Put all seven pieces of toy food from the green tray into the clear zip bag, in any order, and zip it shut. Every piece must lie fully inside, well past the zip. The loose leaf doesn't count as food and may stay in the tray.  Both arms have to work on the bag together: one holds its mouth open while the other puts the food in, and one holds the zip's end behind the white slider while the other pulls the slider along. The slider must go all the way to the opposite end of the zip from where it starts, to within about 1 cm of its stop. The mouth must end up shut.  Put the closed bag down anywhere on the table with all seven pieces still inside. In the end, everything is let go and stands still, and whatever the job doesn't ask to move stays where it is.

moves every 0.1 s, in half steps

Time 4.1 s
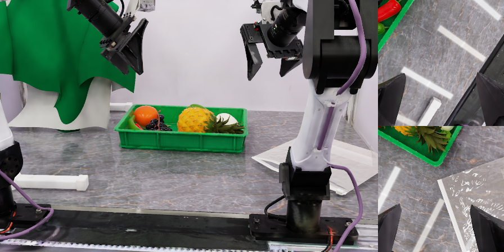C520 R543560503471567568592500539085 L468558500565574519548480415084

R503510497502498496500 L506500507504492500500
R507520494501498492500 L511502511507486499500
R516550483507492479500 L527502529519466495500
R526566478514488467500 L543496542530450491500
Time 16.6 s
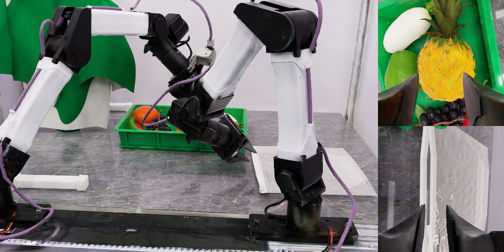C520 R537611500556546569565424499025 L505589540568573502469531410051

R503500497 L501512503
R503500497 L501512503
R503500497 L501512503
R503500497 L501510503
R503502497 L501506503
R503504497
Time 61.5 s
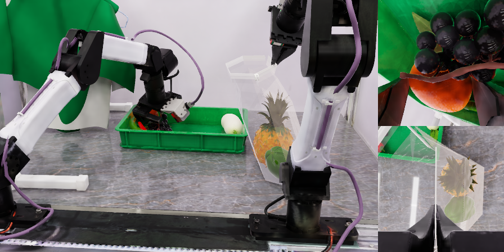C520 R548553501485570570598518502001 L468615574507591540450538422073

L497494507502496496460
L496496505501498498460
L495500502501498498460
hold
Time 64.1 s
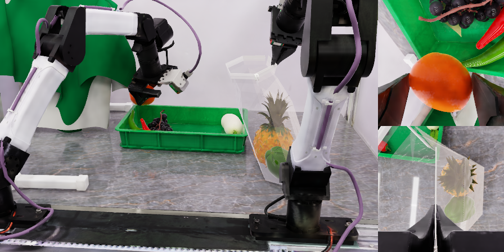C520 R548553501485570570598518502001 L469590560515590541461543419072

L576380384495478444490
L571384387491474442490
L569382397489472439490
L569382397485470437490
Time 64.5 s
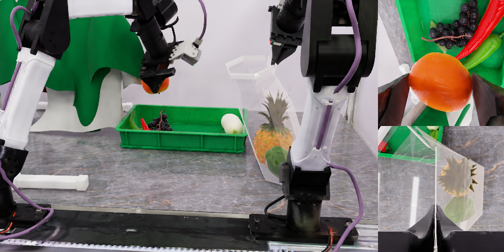C520 R548553501485570570598518502001 L480577544533586538478546414072

L568382394480472438490
L572384389476474438490
L584396381467480439490
L595404377461484438490
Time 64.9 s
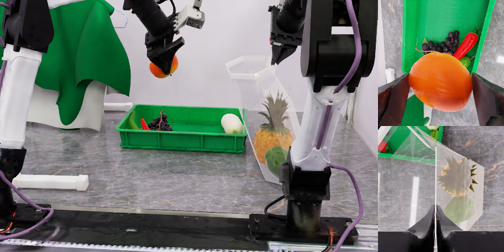C520 R548553501485570570598518502001 L488559528552577537506540408072

L599402381456488438490
L599392383454488438490
L603386383454492440490
L606386380451494441490
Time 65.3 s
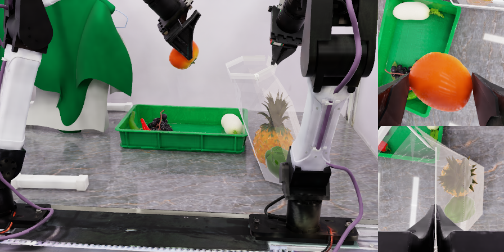C520 R548553501485570570598518502001 L501546512569567526520518404072

L621402386449498446490
L633426395446500454490
L638480429457502469490
L634536458466502484490
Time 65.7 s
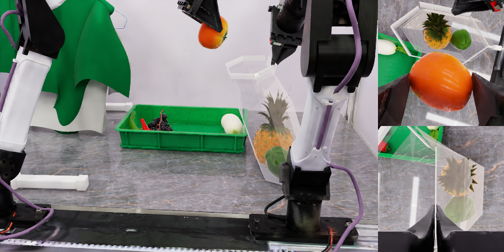C520 R548553501485570570598518502001 L517533499583554515522494403072

L621572481478502495490
L614568496489500495490
L598538499498500490490
L584512500504500486490
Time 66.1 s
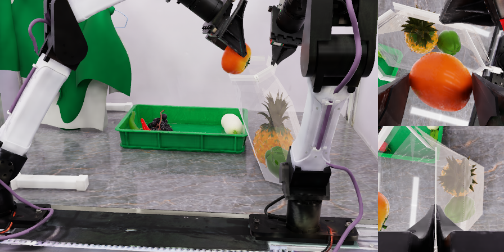C520 R548553501485570570598518502001 L530547497580559509522484404072

L560494501508500486490
L544484503508500486490
L535486504507500488490
L532488502506500490490
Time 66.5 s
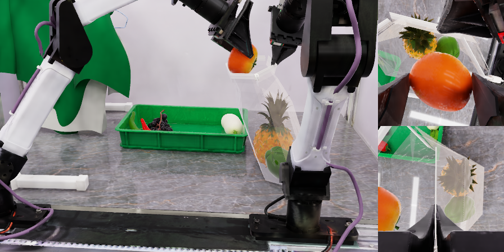C520 R548553501485570570598518502001 L532547497582557509522484404072

L532490502506500490490
L530490502506500492490
L528492501506500492490
L522498500504500495490
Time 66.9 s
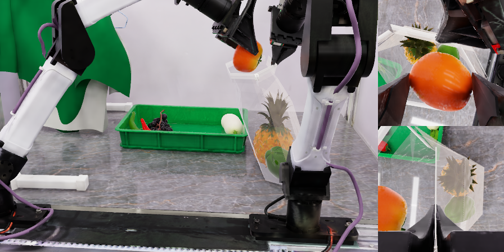C520 R548553501485570570598518502001 L535545497584553511521486403072

L511504500
L501506503
L498508504
L497504501
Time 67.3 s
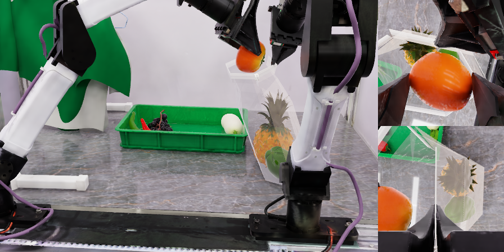C520 R548553501485570570598518502001 L537545497584553511521486403072

L497504501
L497504501
L497504501
L497504501
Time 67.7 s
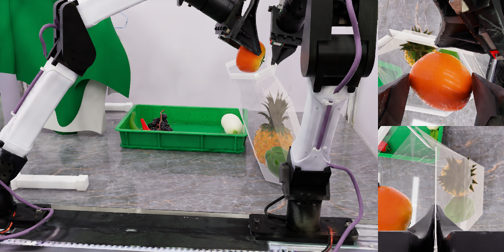C520 R548553501485570570598518502001 L537545497584553511521487403072

L497504501
L497504501
L497504501
hold
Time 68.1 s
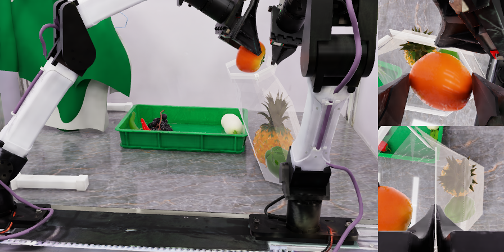C520 R548553501485570570598518502001 L537545497584553511521487403072

hold
hold
hold
hold
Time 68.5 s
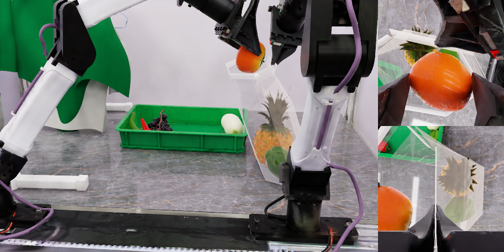C520 R548553501485570570598518502001 L537545497584553511521486403072

hold
hold
hold
hold
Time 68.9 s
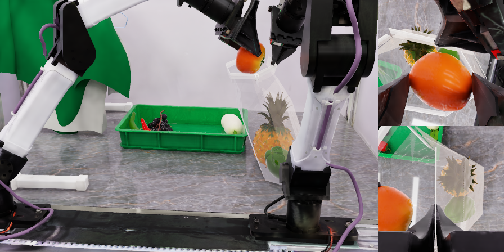C520 R548553501485570570598518502001 L537545497584553511522486403072

hold
hold
hold
hold
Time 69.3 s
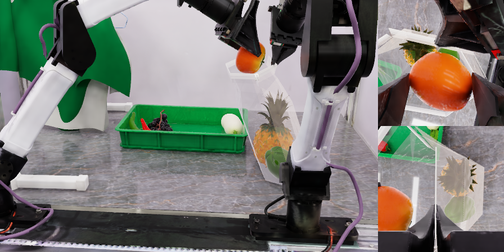C520 R548553501485570570598518502001 L537545497584553511522486403072

hold
hold
hold
hold
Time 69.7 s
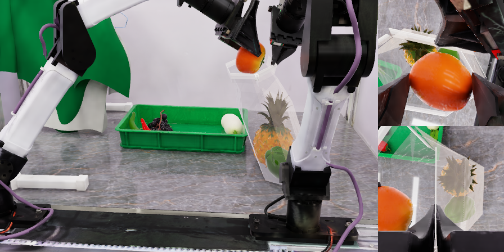C520 R548553501485570570598518502001 L537546497584553511522486403072

hold
hold
hold
hold
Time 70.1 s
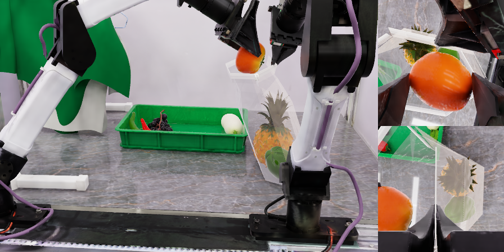C520 R548553501485570570598518502001 L536546497584553511522486403072

hold
hold
hold
hold
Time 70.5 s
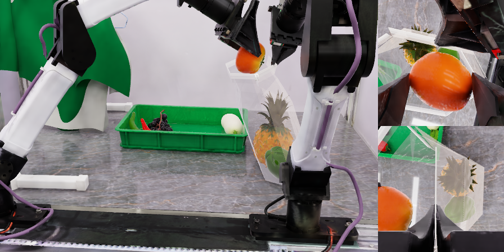C520 R548553501485570570598518502001 L536546497584553511522486403072

hold
hold
hold
hold
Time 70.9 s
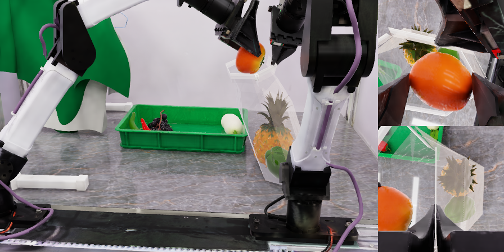C520 R548553501485570570598518502001 L536546497584553511522486403072

hold
hold
hold
hold
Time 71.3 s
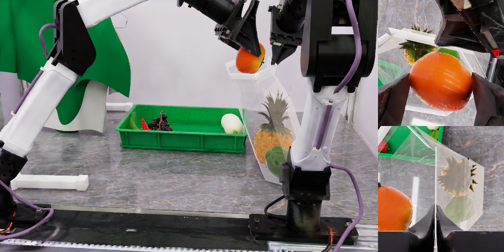C520 R548553501485570570598518502001 L536546497584553511522486403072

hold
hold
hold
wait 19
L500506500
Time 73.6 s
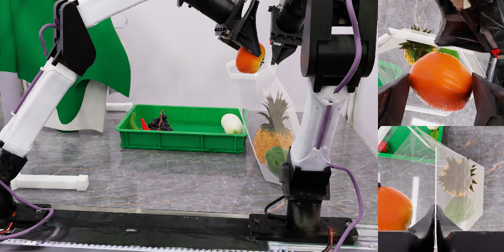C520 R548553501485570570598518502001 L537546497584553511521486403072

L502516501
L504532502
L506530502503500493490
L507506503507500488490
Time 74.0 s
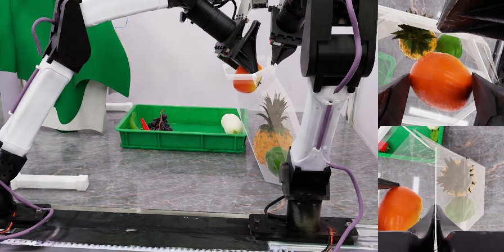C520 R548553501485570570598519503001 L536559496579560508522484404072

L511484505510500482490
L512464507510500482490
L508462506509500484490
L507460505507500488514
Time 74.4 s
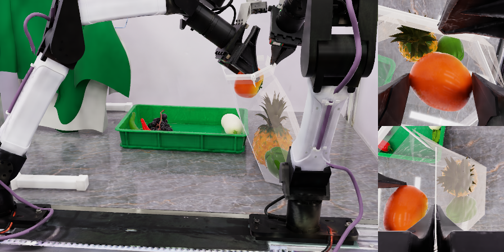C520 R547553501484570570598520503001 L537560497581558509522485404072

L506462502507500488513
L503464503506500490512
L503464503506500490500
L501468503506500492500
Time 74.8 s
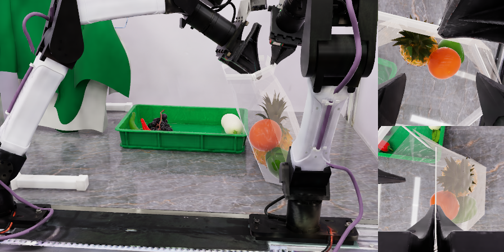C520 R547553501484570570598519503001 L537558497583555510522485403083

L500476500502500494500
L500486500
L499484502
L500476500
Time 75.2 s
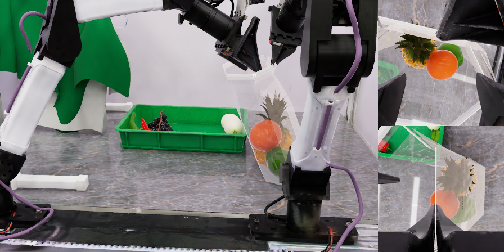C520 R548553501485570570598519503001 L537553497584553511521486403083

L482454506
L468452510498498504500
R513498499 L430498534494494508500
R527498498 L397542559491488511500
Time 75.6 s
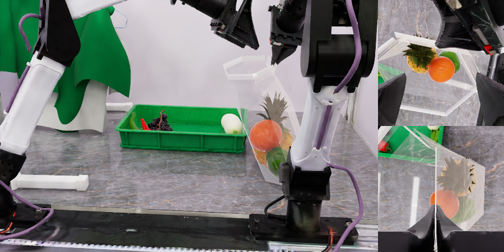C520 R549553501486570570598518502001 L532543498586549512521487403083

R555494493 L379578582487480510500
R574490488498498506499 L386566598492472499500
R572492482498494510499 L416556604495466487496
R559494479499488513499 L439562605494460482500
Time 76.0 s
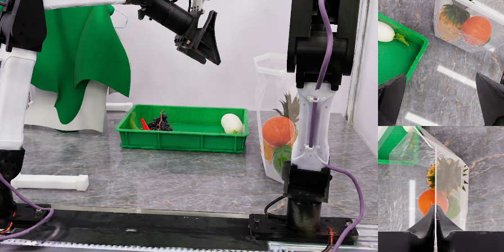C520 R564552500491570571598518495001 L512554512582553523537482409082

R490508476500484515499 L460578611489448480491
R434520477500482515499 L472590618486438481494
R411522480500484515499 L489596625485428479492
R414522482501488513499 L499598632486420477500
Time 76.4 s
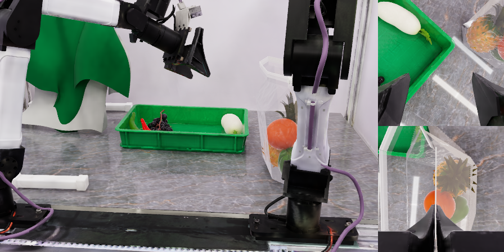C520 R558555497483569570598521503001 L506565526578548541557474422073

R456510490500500511499 L517612635481414477500
R480506500499504508499 L526638636476408479500
R492502503500506506499 L537650630474406480500
R497502503500504504499 L545644621475406481500
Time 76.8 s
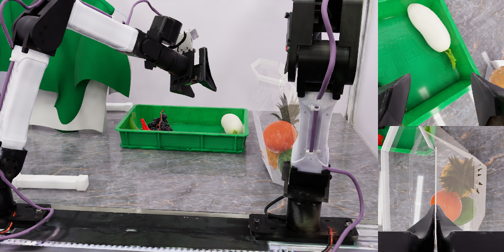C520 R555556496481569570597523503001 L509584544561548563580462453071

R495502502 L561612608482414480500
R495502502 L573586591489422480500
R495502502 L556566564492438484500
R496500500 L531562545491450490500
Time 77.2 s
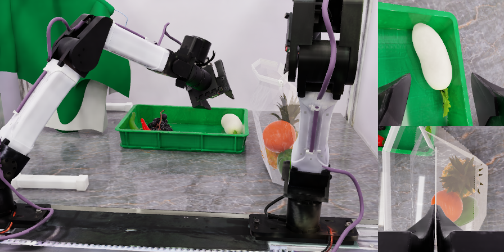C520 R555556496481569570597524502001 L522593556544545578585451480071

L501562524491464501500
L489556517491476505500
L487552510492484508500
L490552504494488510500
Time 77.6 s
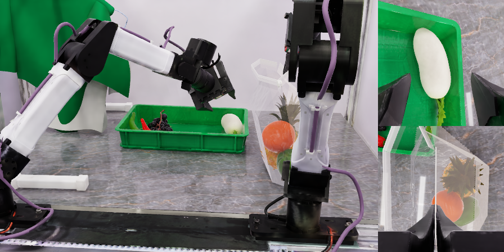C520 R554556496481569570597525502001 L522594558539544581585448488071

L491550505494490510500
L492550503494490510500
L495548502494494508500
L494540498494496508500
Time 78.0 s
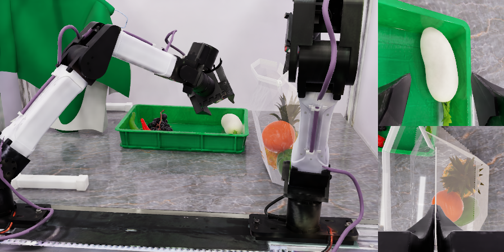C520 R554556496481569570597525502001 L521599559534547581587451492071

L497522497
hold
L504488500
L504486502
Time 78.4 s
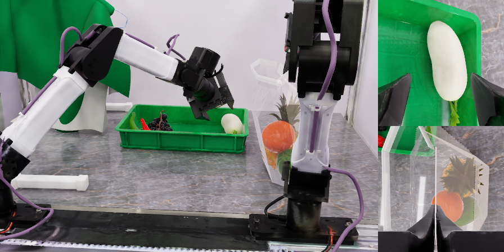C520 R554556496481569570597525502001 L520602558532549581588453494071

L504488502
L502490501
L502492501
L502492501
L502492501
L500494500
L500494500
L500494500
L500496500
R493500501 L508504506
R484500502 L515512511
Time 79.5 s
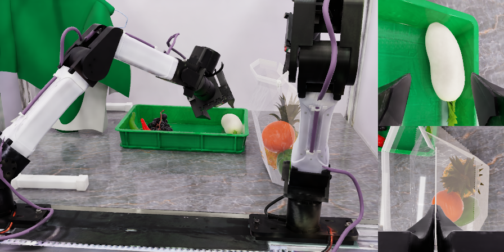C520 R554556496481569570597525503001 L521600559533548581587452493071

R473498502 L531532524501500503500
R471496503 L543564533500500506500
R470496505500506500499 L538592529495500511500
R474496506499508502499 L521606517491502516500
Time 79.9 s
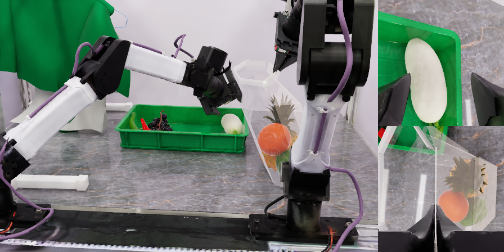C520 R548556496478569569597524506001 L528602565535544583585449492071

R477496508499510502499 L509598510491502516500
R482496508499510502499 L510574513495500513500
R491496507500510500499 L511554515499500508500
R497496507502510501499 L509554515499500508500
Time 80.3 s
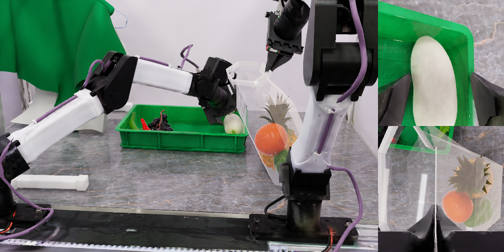C520 R544556496479569569597524505001 L531609567533546582587450493071

R504496506502508501499 L501552507496502509500
R506496507502508501499 L496552500495502511500
R504496506 L491550496493502512460
R504496506 L489552495493502512460
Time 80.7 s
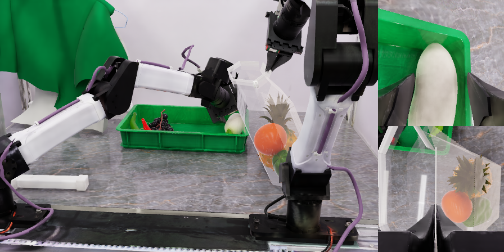C520 R544556496481569569597524503001 L532608568533544584586450493051

R502496505 L490554494493502512460
R500496504 L494554493493504512460
L493560491491504511467
L495566485488506512484
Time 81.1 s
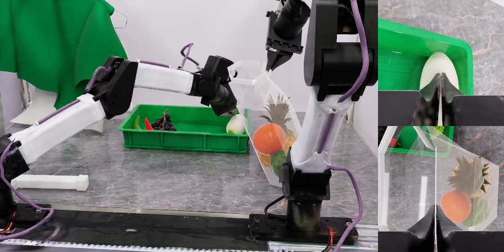C520 R544555497482569570597525501002 L532606570532542585586449493000

L494568482488506512500
L494568482488506512500
L494566482488506512500
L494564482488506512500
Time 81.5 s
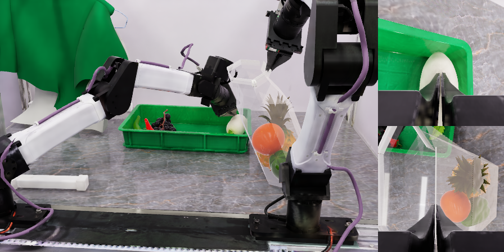C520 R544555497482569570597525501002 L532606570532541585586449492000

L494564482488506514500
L492564482488506514500
L492564482488504514500
L494562482486504512500
L494562482486504512500
L494562482486504512500
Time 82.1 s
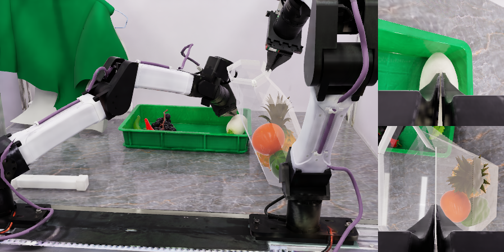C520 R544555497482569570597525501002 L532606570532541585586449492000

L494560482486504512500
L494560482486504512500
L494560484486504512500
L492560482486504512500
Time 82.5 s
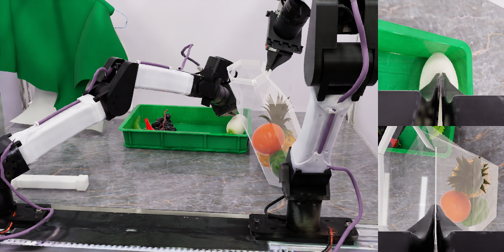C520 R544555497482569570597525501002 L532606570533541585586449492000

L492560482486504512500
L492562482486504512500
L492560482486504512500
L500500500500500500500
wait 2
L499506497
L495498491499500502514
L492492484499500502507
L481484468496500505523
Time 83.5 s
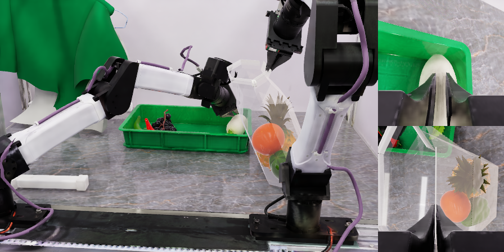C520 R544555497482569570597525501002 L532606570533539586585448491009

L471470451492502508514
L463464433489504511540
L463452422489504511537
L473446428491504507540
